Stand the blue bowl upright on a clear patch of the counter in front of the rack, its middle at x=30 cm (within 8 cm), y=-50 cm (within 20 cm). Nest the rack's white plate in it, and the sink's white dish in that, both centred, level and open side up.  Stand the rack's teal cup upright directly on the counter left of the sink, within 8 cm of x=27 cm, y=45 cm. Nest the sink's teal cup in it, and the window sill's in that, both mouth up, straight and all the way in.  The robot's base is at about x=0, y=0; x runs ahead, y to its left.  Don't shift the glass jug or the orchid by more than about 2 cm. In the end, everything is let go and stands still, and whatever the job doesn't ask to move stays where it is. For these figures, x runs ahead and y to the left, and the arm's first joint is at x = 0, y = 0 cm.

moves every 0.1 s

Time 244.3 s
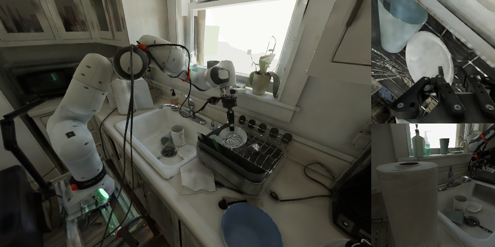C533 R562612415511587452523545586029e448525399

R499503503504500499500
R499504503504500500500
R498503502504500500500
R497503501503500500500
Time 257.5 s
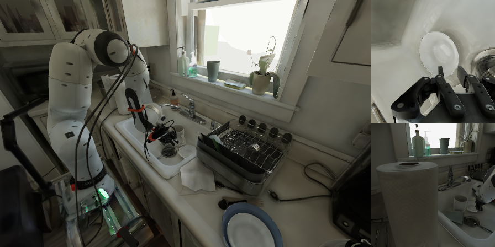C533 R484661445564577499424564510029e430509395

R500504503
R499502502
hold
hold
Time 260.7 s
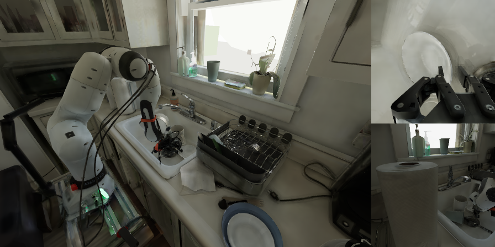C533 R490681446564577500423564507027e441524405

R499500501500500500471
R499499501500500500475
R499498500500500500486
hold
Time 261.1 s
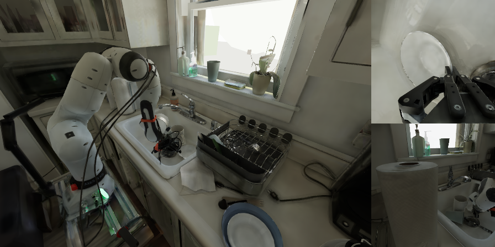C533 R490681446563577501423563507004e441523405

R500498499
R500498499
R500498499
R500498499
R500498499
R500498499
R502480485
R504462471
R504449465497503501496
R502440464495505503496
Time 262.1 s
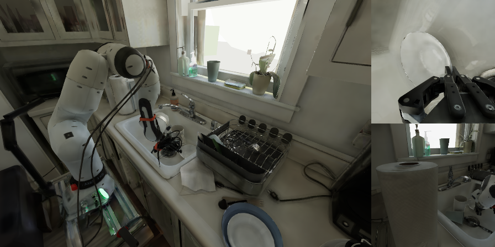C533 R492675441563577498423563509004e439518400

R495423474493507505496
R488408485492508506496
R482398491494507505496
R477394492495506503496
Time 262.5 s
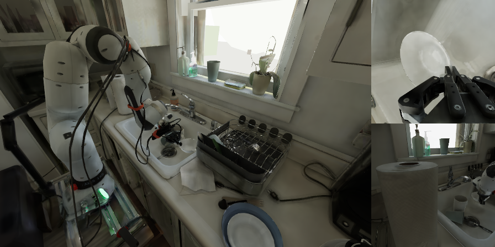C533 R492652437558580486421560513004e427505388

R473399485497504501496
R472406476496504500496
R471413468496504500496
R472417464497504500496
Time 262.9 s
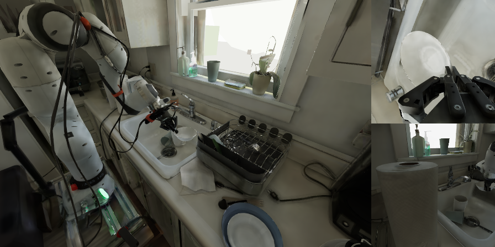C533 R486627432556580480421559516004e406495371

R474419460498504499496
R476421458499504499496
R480423454499504500496
R483426452500504501496
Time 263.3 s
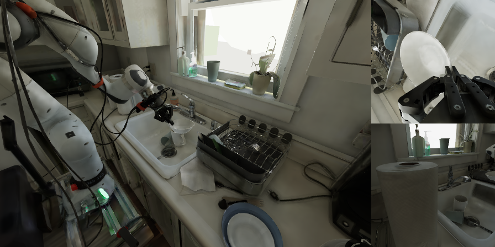C533 R482605420556578474424562519004e388494352

R489432448502504502496
R494438445503504503496
R502451440503503504496
R508462436504503504496
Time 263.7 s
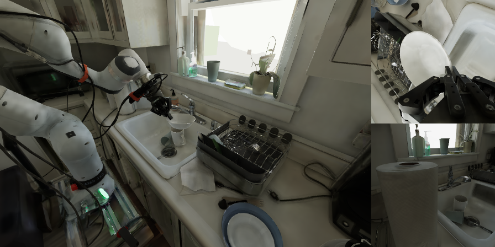C533 R484587403554578470425561525004e374500336

R517479432505502505496
R524491429505502504496
R531500428505502504496
R536505431505501502496
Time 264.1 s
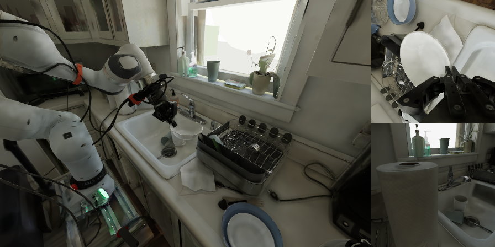C533 R491584381548582469424557531004e367505329

R540507435506500502496
R543507437506499502496
R545508438505499501496
R548508437505499501496
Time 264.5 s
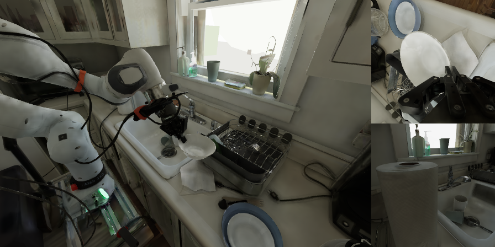C533 R500588363546584472424553536004e366506329

R552509437504499501496e535484505
R555510436504500501496e545481506
R558512435504500501496
R559513435503500501496
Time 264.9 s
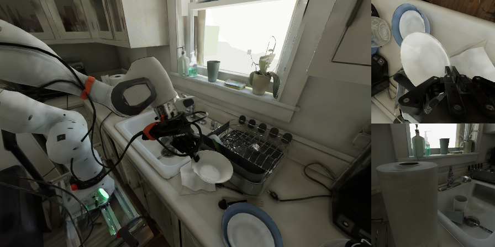C533 R513593341544587478423549542004e375502330

R561515435502500501496
R562517437502500502496
R563519440503500502496
R564520440503501502496
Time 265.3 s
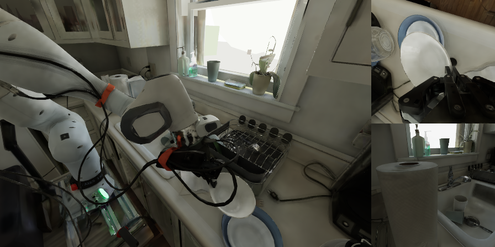C533 R525600322540590483423544546004e391498332

R558520447502501501496
R549518457500501501496
R540507469497500499496
R529497482495500498496
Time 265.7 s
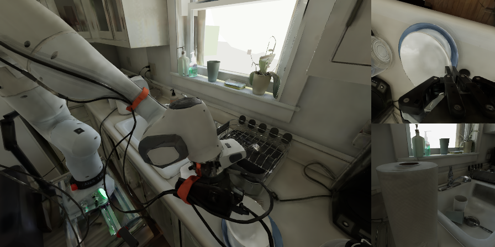C533 R534610312536592488422537551004e409497338

R521490492495499496496
R516487495496499496496
R514487495498499496496
R513488496499499496496
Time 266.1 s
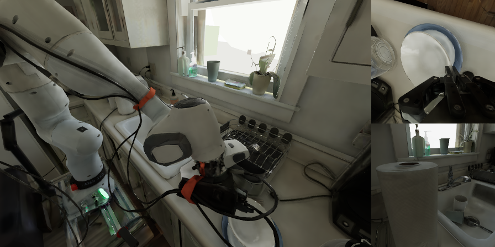C533 R536610311536592484422539549004e413496343

R513488497499499496496
R513488497499499496496
R513488497499499496496
R511489497499499497496
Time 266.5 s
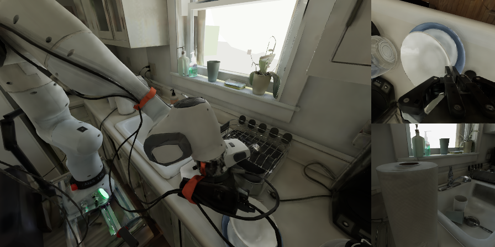C533 R537609311537591484423540549004e413496343

R509491498
R505495499
R502498499
hold
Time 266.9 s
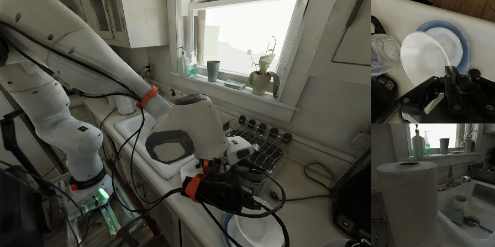C533 R539607310539591484423542548004e414496344

hold
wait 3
R500510501
R500513501501500501496
R500523502502500501496
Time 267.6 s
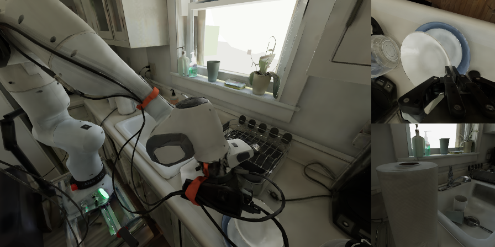C533 R539609310538591484423541549004e415497343

R500529502
R501531502
R502532504503500500496
R502526505504501499496
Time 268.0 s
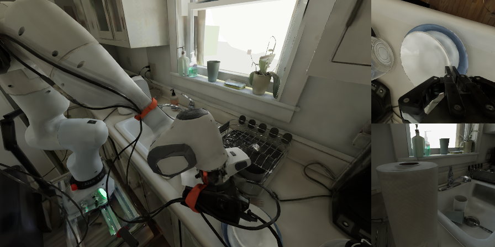C533 R538617309537592484422540548004e418498339

R504521504503501499496
R505516503502501498496
R506513502
R506511502
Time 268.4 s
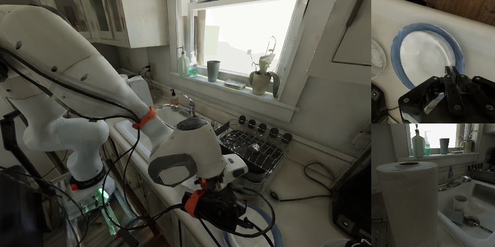C533 R537623310536592486421539548004e420500334

R507509501
R507509501
R507508500
R508505500
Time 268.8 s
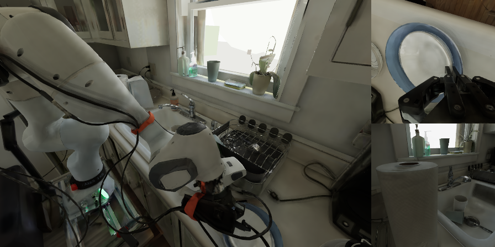C533 R537626310536592486421538548004e421501332

R508502500
R508500499
R508499499
R508498499
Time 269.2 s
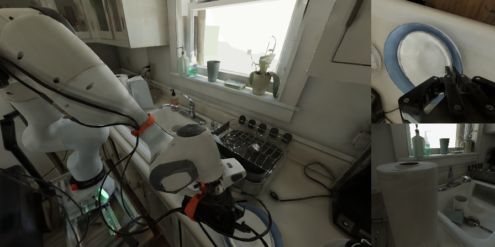C533 R537627310536592486421539548004e422502331

R508498500500502498514
R506498500501502498513
R504499500501501499511
hold
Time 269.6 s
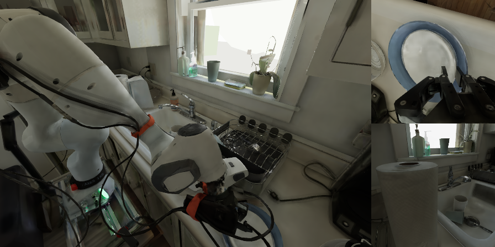C533 R539626310538591486423540549017e422502330

hold
R499502501
R498501500
hold
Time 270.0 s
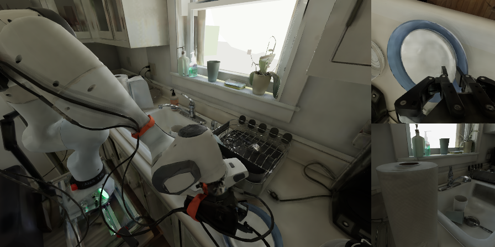C533 R539626310538591486423540550017e423503330

hold
hold
hold
hold
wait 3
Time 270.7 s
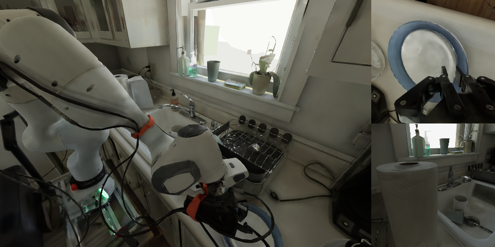C533 R539626310538591486423540550017e422502330

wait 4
R498501500
hold
R494478502
R492460503
R490458501
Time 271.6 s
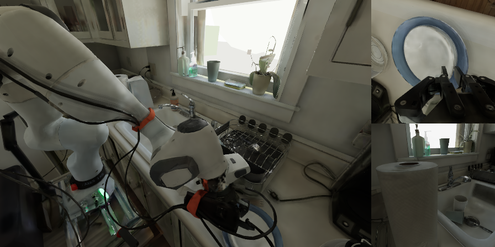C533 R540622312539592489423539550017e420501330

R486462499496500501514
R483476500496501502514
R483485500497501503511
R483487501497501503500
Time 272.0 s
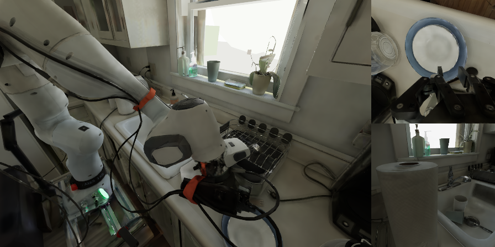C533 R538609312539591486423541549031e413496341

R485483504
R486476513500502501500
R487469522501504499500
R488460541500506497500
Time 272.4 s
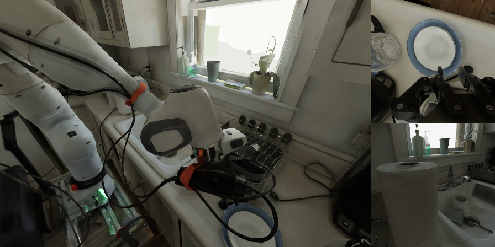C533 R535602315538591482423542548031e406495341

R488454556499508496500
R488458570497510496500
R487466576497511496500
R487477577496511496500
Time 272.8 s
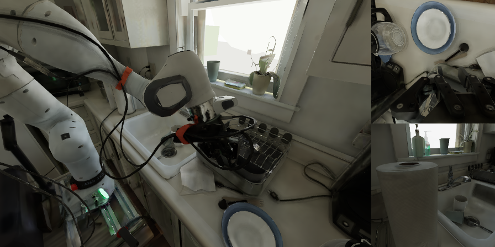C533 R535587335541588475429548552031e396495340

R487484575495512497500
R488490573494512497500
R491492572494513497500
R494494572493513497500
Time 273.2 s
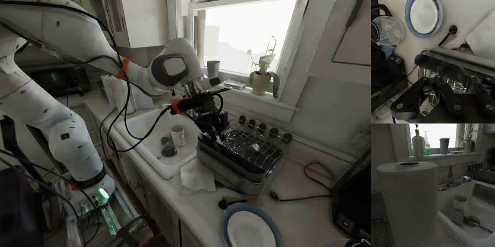C533 R531580359542584467437554556031e395494345

R498497573492513497500
R501506576491513496500
R503515578491514496500
R504522575490514496500
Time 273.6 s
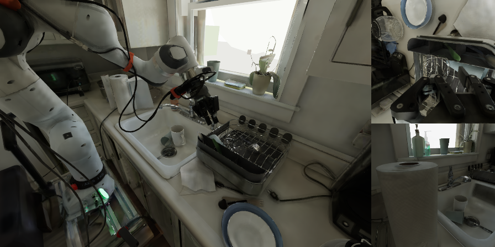C533 R529578382542580457446560559031e401493354

R505526571490514497500
R507530553491513497500
R508533538492512497500
R508530516494509498500
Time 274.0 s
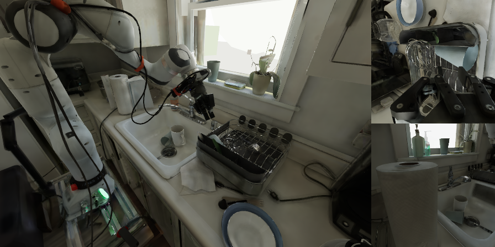C533 R529583398541575448454566559031e411494366

R507525502496507499500
R504516496497504500500
R502510495498503500500
R500507496498502500500
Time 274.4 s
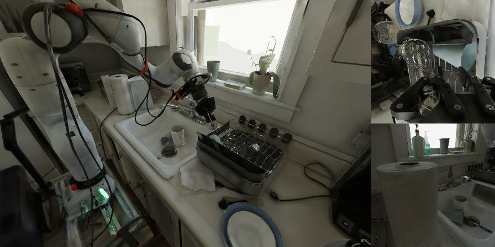C533 R531588399539573445456568559031e415496370

R500507496
R499508496
R499508497
R499508498
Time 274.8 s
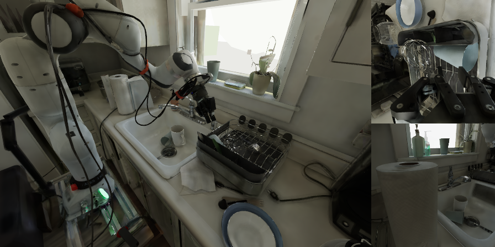C533 R531588398539573444457568559031e415496370

R499507499
R499505501
R499502501
hold
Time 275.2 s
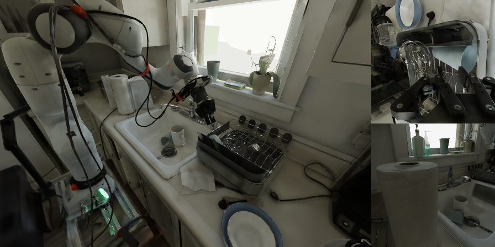C533 R531590398538572443457569559031e416496371

hold
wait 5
R498519501
R497539503501501501500
R499547500
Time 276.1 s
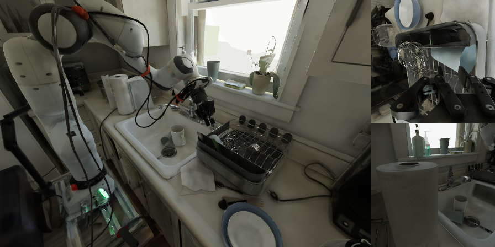C533 R531593398537572442458569559031e417497372

R502549498
R510544489
R515539481
R513528484
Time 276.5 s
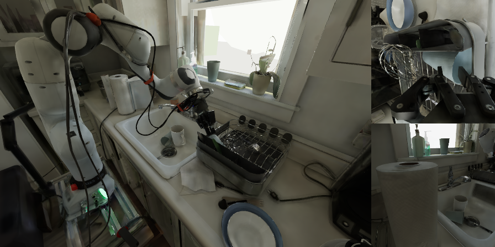C533 R533604395537572441458569558031e421498376

R508519489
R504512496
R501508501
R501507501
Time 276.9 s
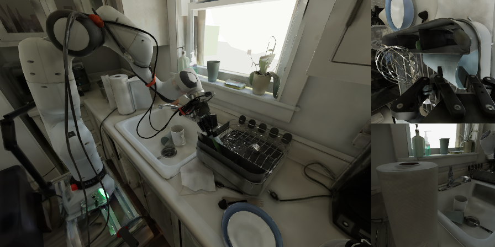C533 R534606393536572441458569559031e423499376

R501507501
R500507500
R499505499
R499503500501500500469
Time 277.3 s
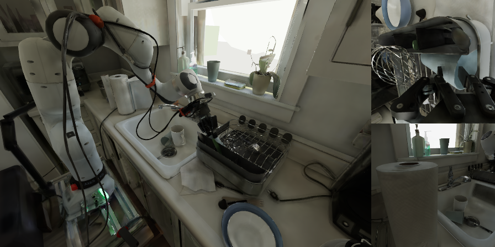C533 R534608393537573443457568560030e423499376

R499501501500500500469
R499499501500500500472
R498500501500500500483
R497502502500500501485
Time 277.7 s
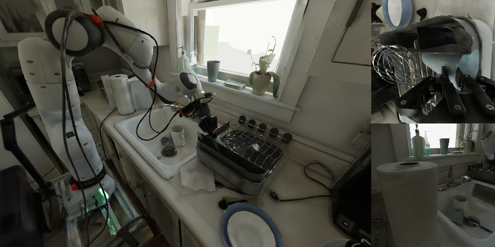C533 R535608393538573443458569559015e423499376

R497502502500500501485
R497502501500500501485
R497502501
R497502501
R497502501
R497502501
R507481498
R517459496
R523449494
R525447494500500502487
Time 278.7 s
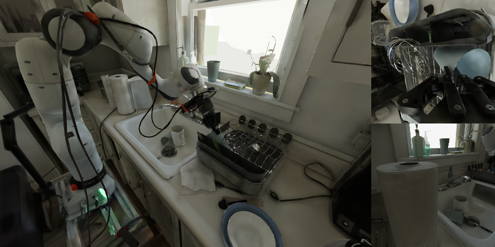C533 R539599392540572443459569559006e422498374

R516454498504500505493
R507460503508499508500
R492449515509497509500
R480436524509496508500
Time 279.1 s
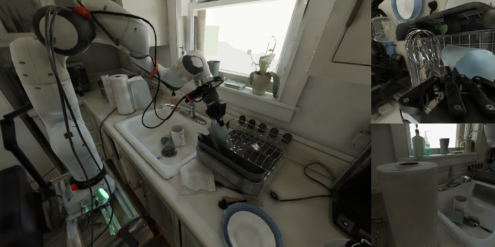C533 R542588395537578449456563564004e419497371

R466431534508496507497
R454432541508495507497
R444446543507495508497
R440460542507495508497
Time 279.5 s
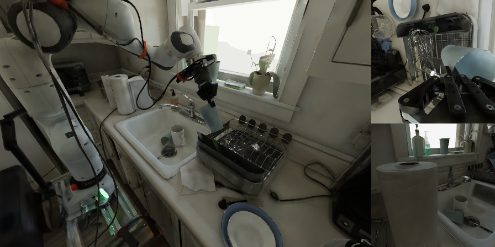C533 R530570407536583458451555567004e411494366

R435475540507495509497
R431486538507495509497
R426497535507496509497
R423503533507496509497
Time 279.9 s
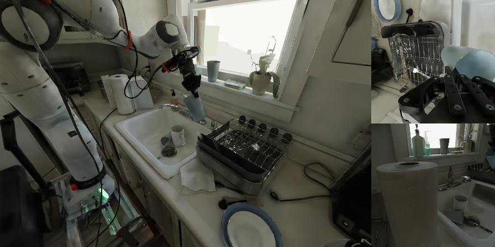C533 R511566420532588465444547568004e403493361

R421506531507497508497
R420507531507498508497
R421507530506498508497
R421508529506498508497
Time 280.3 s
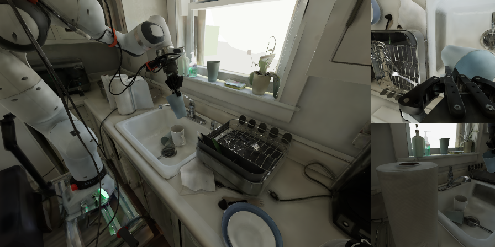C533 R492569430528592471439540569004e398493357

R422508529506498508497
R423509528506499508497
R423509528506499509497
R424509528506499509497
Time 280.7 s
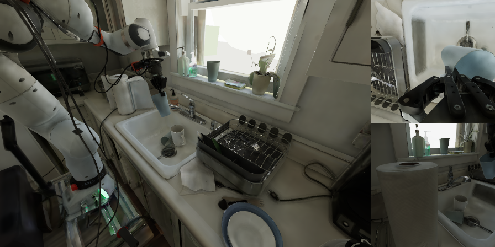C533 R467573442522595478435531569004e394493353

R424509528507498509497
R424509529507498508497
R425510530507498508497
R426511532508498508497
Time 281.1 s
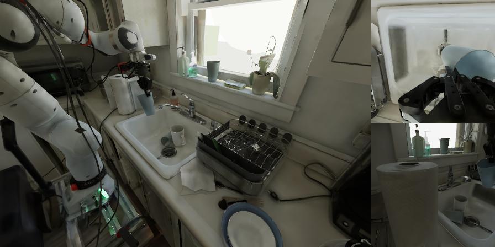C533 R445577451516597483431523569004e392494352

R427512533508498508497
R428512534508498508497
R428512534508498508497
R427513535508498509497
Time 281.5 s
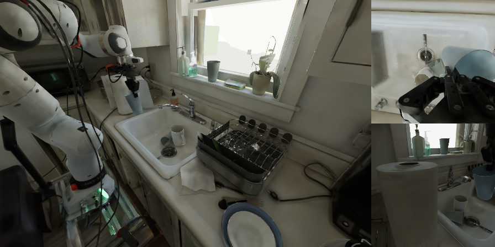C533 R426582460511599490429515568004e391494352

R427514536507498509497
R428516537507498509497e500499515
R428517538507498509497e500499519
R428518538507498510497
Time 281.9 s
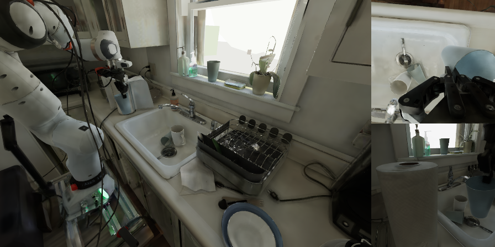C533 R404587470505600497426505567004e390493354

R430519537507498510497
R430520537507498511497
R441522531507498511497
R451524526507498511497
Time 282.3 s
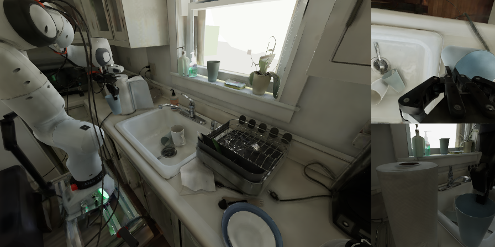C533 R383595480495600505424493564004e391493361

R472518516505499509497
R488511508504499506497
R496503504502499504497
R498497503502499503497
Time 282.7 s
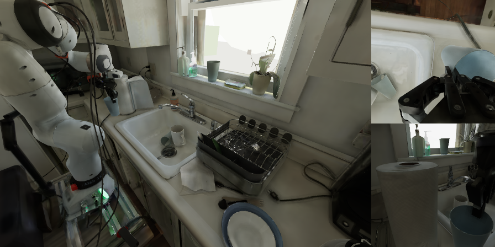C533 R379600482492599508424489564004e391493364

R497494503502498503497
R497494503502498503497
R497494502501498503497
R497494502501498503497
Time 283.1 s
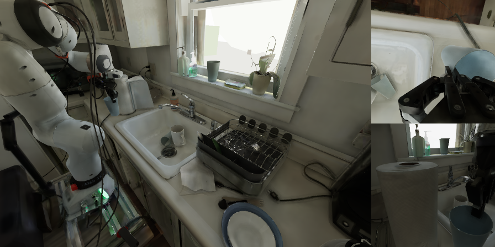C533 R379600482491599508424488564004e391493364

R498495502501498503497
R498495501
R498496501
R498497501
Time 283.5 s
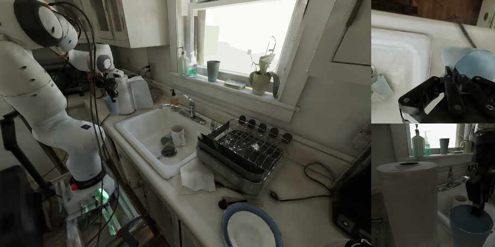C533 R378599483489599509424485563004e392493364

R498498500
hold
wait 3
R501508500
R502517499
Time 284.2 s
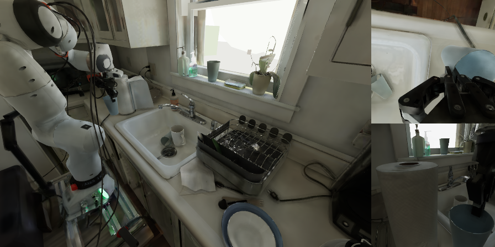C533 R378599483489599510423485563004e392493364

R502524499
R502529499
R501529500
R500524501
